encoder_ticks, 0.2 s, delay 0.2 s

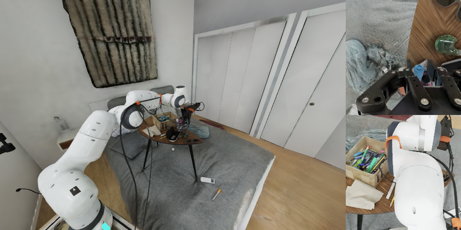R joints -4 46 -15 -62 8 122 -85, 806 -205 133, 27 -12 -95, -89 33 -30, 33. Camera -80 -462 614, 83 38 -41, 41 -91 -1
2001,2572,1875,1348,2140,3434,1080,33

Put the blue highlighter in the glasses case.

2001,2573,1876,1348,2140,3437,1080,30
